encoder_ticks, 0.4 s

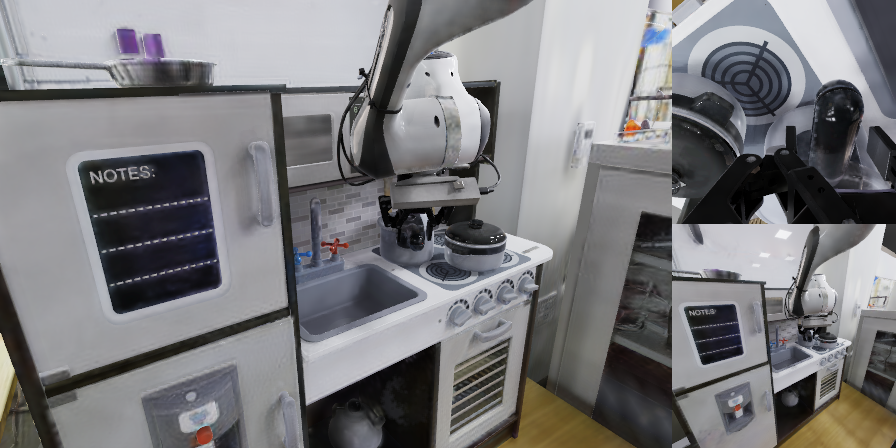R joints 20 38 -33 -111 25 161 7, 683 -178 85, 30 -23 -93, 56 83 -2, 56. Camera 160 331 353, 80 -50 -32, -54 -84 -4
2280,2484,1667,788,2330,3878,2130,56

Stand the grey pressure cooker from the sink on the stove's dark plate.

2289,2486,1659,788,2328,3875,2134,58
